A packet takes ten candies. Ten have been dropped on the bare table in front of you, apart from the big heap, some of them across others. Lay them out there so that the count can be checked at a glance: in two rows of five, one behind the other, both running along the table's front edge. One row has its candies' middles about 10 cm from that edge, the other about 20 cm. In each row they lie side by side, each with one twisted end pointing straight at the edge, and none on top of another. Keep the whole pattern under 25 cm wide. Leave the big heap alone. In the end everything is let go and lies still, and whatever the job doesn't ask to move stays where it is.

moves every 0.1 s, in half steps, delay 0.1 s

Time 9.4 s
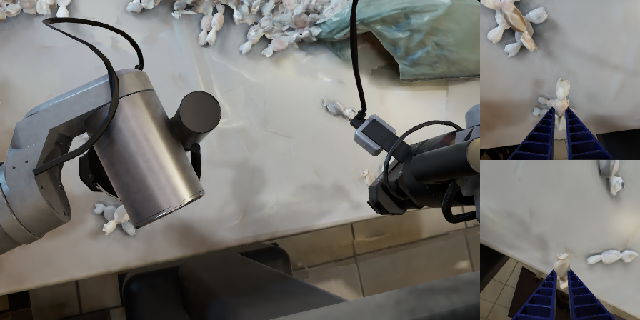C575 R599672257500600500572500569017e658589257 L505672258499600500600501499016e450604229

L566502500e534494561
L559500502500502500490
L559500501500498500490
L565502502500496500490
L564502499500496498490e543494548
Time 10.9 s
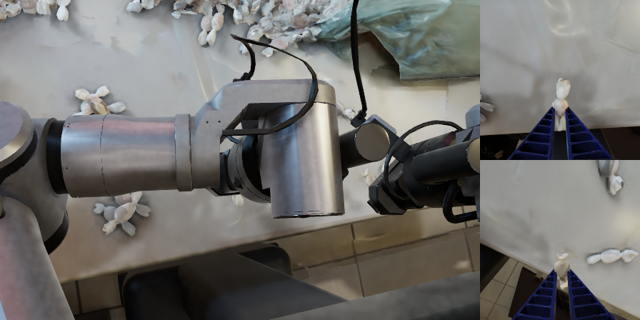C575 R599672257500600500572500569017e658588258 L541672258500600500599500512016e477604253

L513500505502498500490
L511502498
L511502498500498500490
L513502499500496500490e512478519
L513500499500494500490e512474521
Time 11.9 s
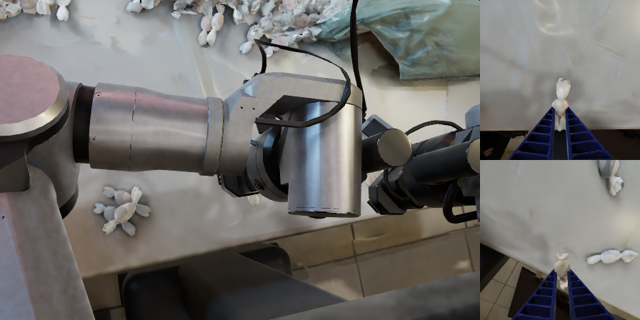C575 R599672257500600500572500569016e658588258 L546672259500600500598500518016e482598260

L503522497
L503544495
L499546494
L499536496
L500522498
L501514496
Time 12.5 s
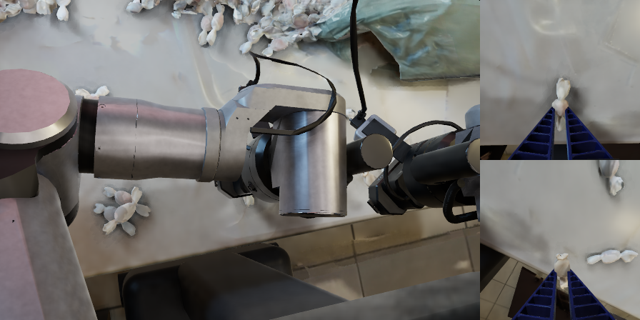C575 R599672257500600500572500569016e658588258 L546680259500600500598500518016e482600258

L502506498500500500514
L501504496500500500514
L500502498500500500510
hold
hold
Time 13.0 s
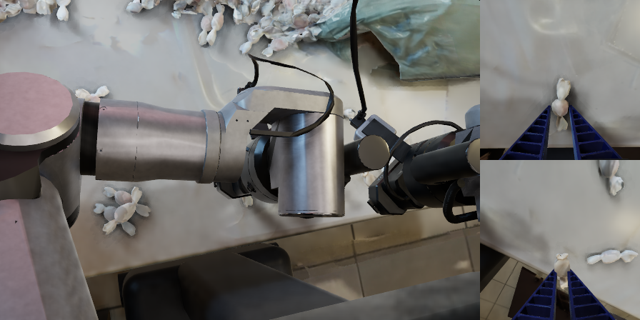C575 R599672257500600500572500569016e658588258 L546681259500600500598500518028e482601258

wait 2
L500478498
L500456498
R481500512502506502490 L480454498502508498500
R460500524502512502490 L455464492500518498500
R448500534500512500490 L438478485500520500500e441466499
R445500537500510500490 L436486484502516500500e438468493
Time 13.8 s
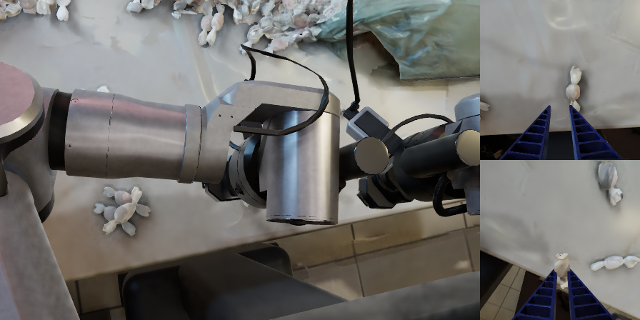C575 R594672260500600500576501565016e654591261 L540673257500600500600500510028e476596258

R452500535502508500490 L443494481500514500500
R450500534502508498490 L450496485500514500500
R443500537500510500490e442506543 L448498485500516500500
R452500533500508500490e455494539 L460500487500514500500
R456500535502508498490 L460500487500516500500
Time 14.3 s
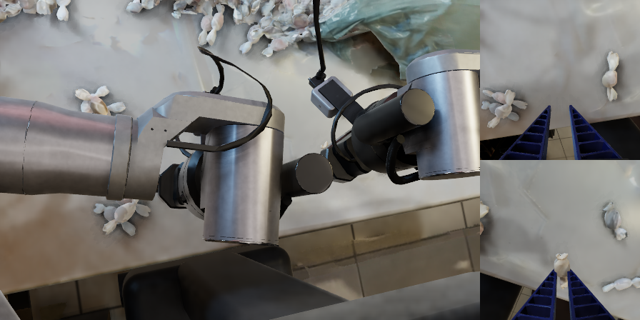C575 R580672268499600500581501558016e641596269 L525672253499600500600501496028e462590255

R445500535500512500490 L456498486500520498500
R445500535500514500490 L454500486500520500500
R454500533500514500490 L458500485500520500500
R460500526500512500490e460486526 L462500488500520500500
R464498525500512500490e464482527 L466500488498520500500
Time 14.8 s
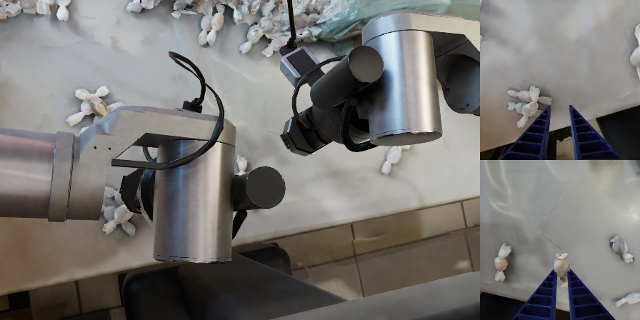C575 R567672276499600500587501549016e629597275 L514672250500600501597500478028e453585250

R466500523500512498490 L473498492500520500500
R469502520500514500490 L475498493500520500500e479492481
R474500517500514500490 L481498494500522500500e483494484
R478498516500512500490e479488514 L483500494500520500500
R481498512500512500490e481486514 L485500495500520500500
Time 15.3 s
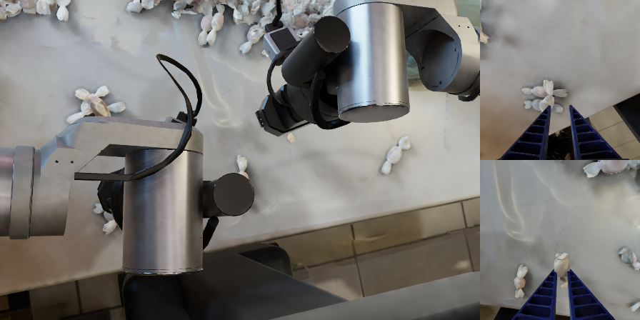C575 R559672281500600500592501538016e621596279 L507672248500600500591500459028e447582246

R483500513502512498490 L484498497500520500500
R484502509500512500490 L486498499500520498500
R486500509500512500490 L488498499502520498500
R490500506500508500490 L494498499502512500500
R491500504500508500490 L494498499500512500500
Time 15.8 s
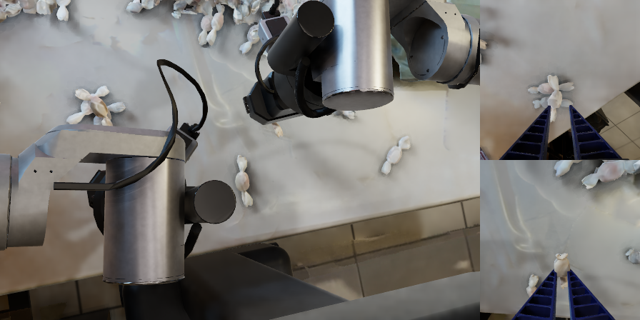C575 R556672284500600500596500528016e617594281 L503672247500600500583500444028e445579244

R490500506500512500490e492488509 L490498498500520500500
R490500508500512500490e490486508 L492498498500512500500
R492500510502512498490
R495500505500508500490
hold
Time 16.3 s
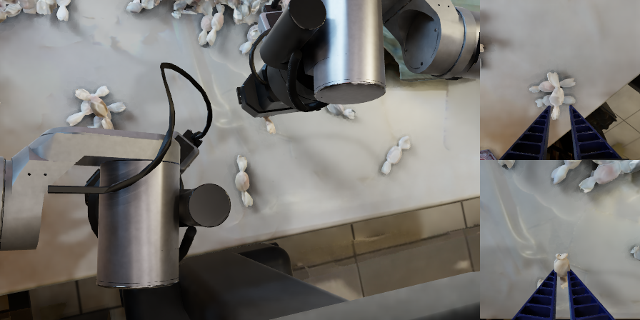C575 R553672285500600500598500518016e615593282 L502672246500600500577500436028e444578243

hold
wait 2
R500524500 L498518502500510500500
R498546500 L495534505500520500500
R501546496 L494536501500512502500
R502534498 L496528499
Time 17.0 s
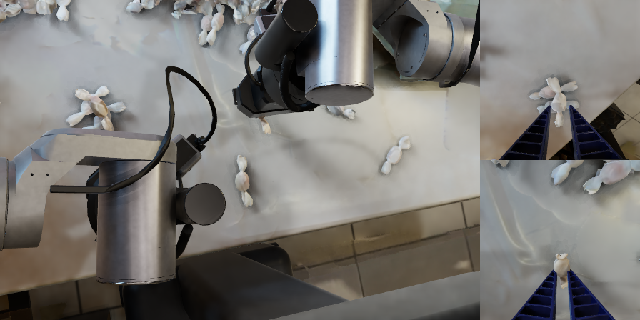C575 R553677286499600500598501517016e615595281 L502676247500600501571500430028e444579243

R502522498 L498518498
R500514498 L498512498
R498506500500498500514 L500506498498500500479
R500502500500498500514 L500504498498500500479
R500500500500500500510 L498502502500500500488
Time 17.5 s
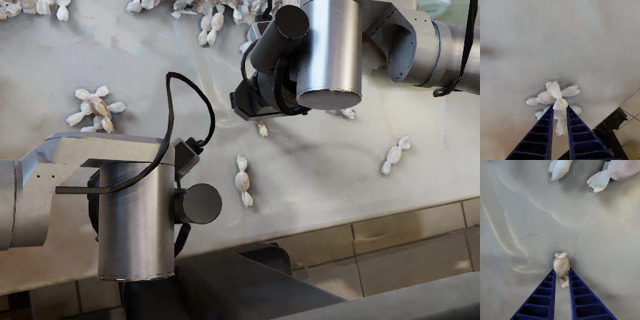C575 R553681286500600500598500518023e614597280 L501679247500600500571500429019e445581243

L498502502500500500488
L498502502500498500488
L498502500
hold
R500478500 L498478500
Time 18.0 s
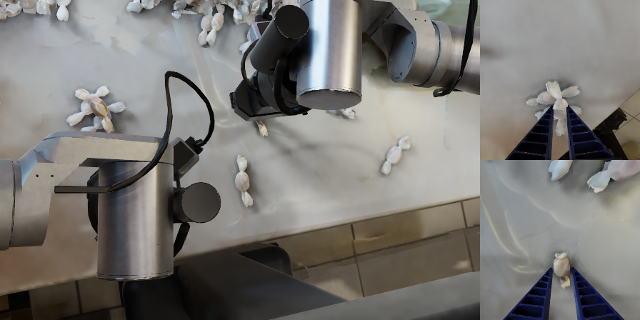C575 R553682286500600500598500518029e615597280 L501679247500600500571500429019e445581244

R500456500 L498456500
R521456507502488500507 L525462509502490500490
R543464509502476500507 L546480516502480500490
R561478511500472500500 L564490518500478498490
R565486512500472500500 L567492523500476498490e549540531
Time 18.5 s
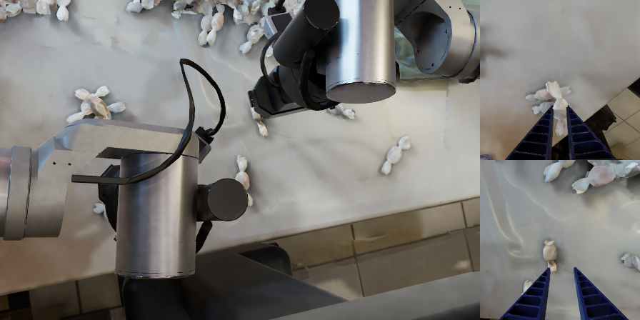C575 R559673286500600500596500529035e620592281 L507673248500600500578500438019e448581247

R540496505500486500500 L540494515500486500490e528528514
R531500500500486500500 L532500511500484500490
R542500505500476500500 L543502511500478500490
R550500507500474500500 L548500513500476498490
R544500503500474500500 L542498513500474500490
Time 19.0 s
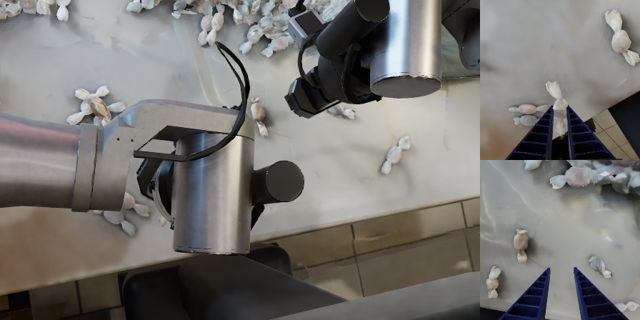C575 R571672289500600500588500548035e631588280 L519672252500600500589500454019e458588253

R540500503498474500500 L536500512500476500490
R535500501498474500500 L534500512500476500490
R530502502500474500500e523498491 L529500508500474500490
R526502502500472500500e519500490 L525500505500474500490
R522500503500474500500 L522500505500476500490
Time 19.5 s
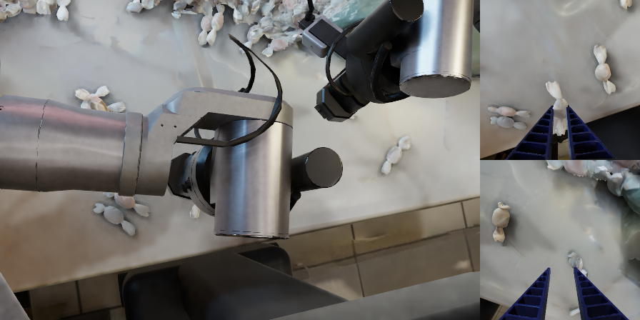C575 R581672290500600500572501569035e638585278 L528672255500600500597500476019e465593256

R520498504500474500500 L521500507500476500490
R518500502500474498500 L517500506500476500490
R516500501500476500500 L515500505500476500490
R509498504502484500500 L509500504500486500490
R510500502500484500500 L509500504500484498490e505492507
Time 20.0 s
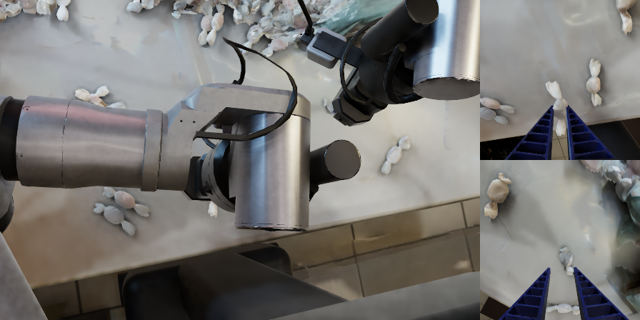C575 R585672290500600500555500584035e641583277 L533672256499600500600501497019e469595256

R510500502500474500500 L512500503500476498490e506492510
R514498503500474500500 L509500504500476500490
R512498503502474500500 L512500503500476500490
R506498501502484500500 L506500501500486500490
R502500500
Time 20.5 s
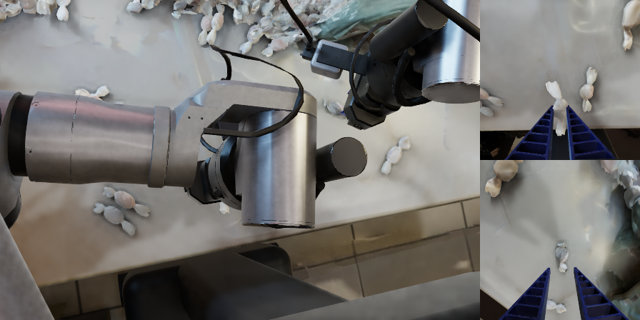C575 R588672291500600500536500593035e643581276 L535672257500600500598500517019e471595257

R501500504
R502498502
hold
hold
R500522502500510498500 L499520504
R500544500500520498500 L498542510
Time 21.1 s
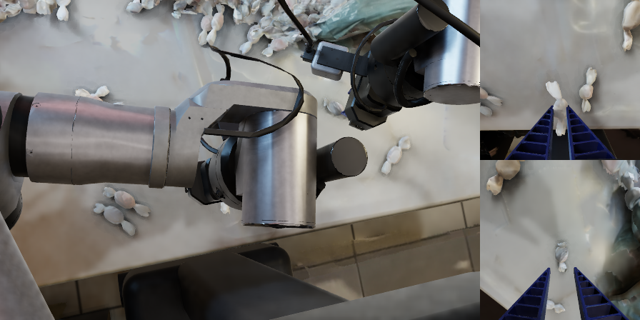C575 R588673291500600501536500593035e643581276 L535673257500600501598500518019e471596257

R501546494498512500500 L498542502
R503536497 L498532498
R502522500 L501520496
R500514498 L501512496
R500508498500500500471 L502506498500502500514
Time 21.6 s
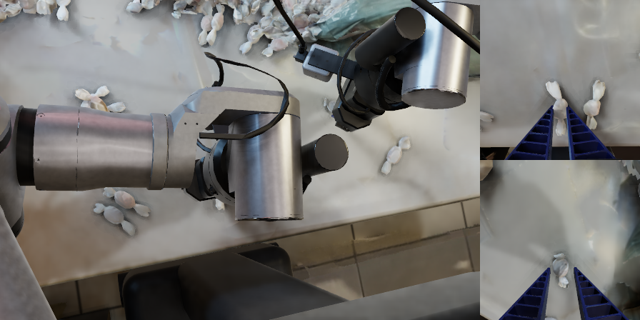C575 R588681291500600500543500590035e642586275 L535680258500600500598500518019e471599255

R500504498500500500471 L502504498500502500511
R500502498500500500485 L500502498498500500507
R500500498500500500490
R498500498498500500490
R500502498498500500490
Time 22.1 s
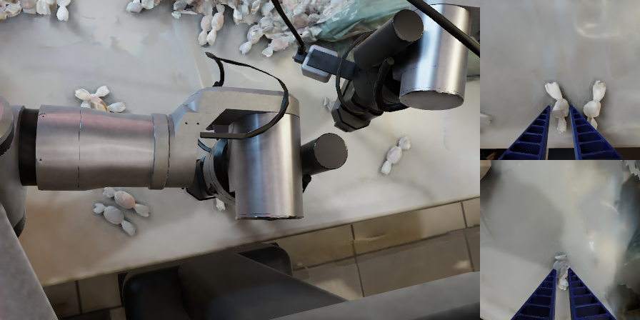C575 R588682291500600500543500590017e642586275 L535681258500600500598500518029e471599255

R500478500 L500478498
R500456500 L500456498
R486452489502512500490 L485456501502490500500
R475462472502522500490 L465468499502480500500
R465476456500522502490 L445480490500478500500
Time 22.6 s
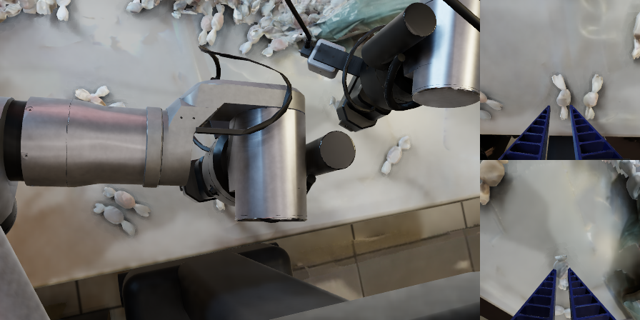C575 R587675289501600500549500587017e642584276 L533674258500600500597500524029e468596255

R458486446500522502490 L437488486500478500500
R462494449500522500490 L441496487500478500500
R467498454500522500490e480534496 L449498491500478498500
R472500459500522500490e483532492 L455498490500476498500
R474500462500524502490 L461498492500476500500
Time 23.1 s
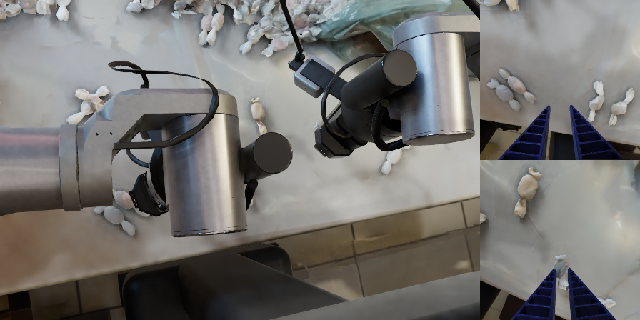C575 R578672277501600500568499573017e637589276 L517672255499600500590500544029e454592247

R476500468500524502490 L465498492500476500500
R478500469500522500490 L466500495500476498500
R481498475500522500490 L472500496500478498500
R484498478498522500490 L477498495500478500500
R487500483500524500490e490498506 L482498496500476500500
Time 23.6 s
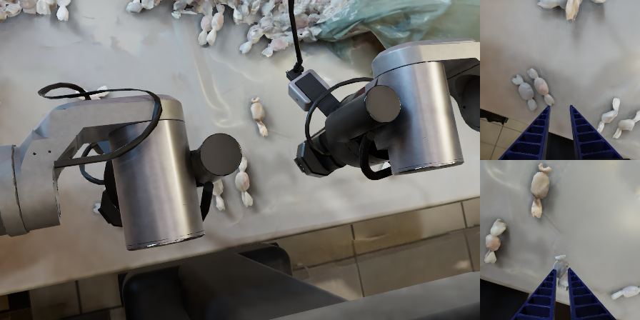C575 R573672269500600500583500556017e633594275 L508672254500600500578500563029e445589239

R489500485500524502490e492494507 L482500498500476500500
R490498488500522500490 L484500499500478500500
R493498486500522500490 L486498497500478498500
R492500490500512500490 L492498498500486498500
R495500493500514500490 L492500498500486500500
